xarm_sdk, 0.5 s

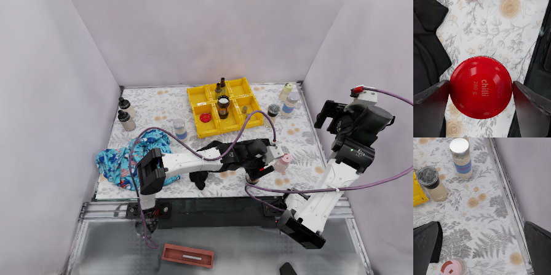R 229 -409 367, 91 -23 -36, -25 -97 0, 88. L 137 -176 150, 20 -68 -71, -96 -27 0, 65. Camera -188 19 949, 51 2 -86, -1 -100 -3
right.set_servo_cartesian([228.6, -409.2, 367.4, -179.5, -69.1, -14.9])
right.set_gripper_position(828)
left.set_servo_cartesian([136.8, -176.2, 150.5, -179.7, -44.9, -74.2])
left.set_gripper_position(612)

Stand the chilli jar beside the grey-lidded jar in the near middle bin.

right.set_servo_cartesian([255.6, -334.1, 337.8, -165.1, -72.5, -2.0])
right.set_gripper_position(833)
left.set_servo_cartesian([134.6, -170.1, 202.5, -179.6, -41.4, -74.6])
left.set_gripper_position(230)
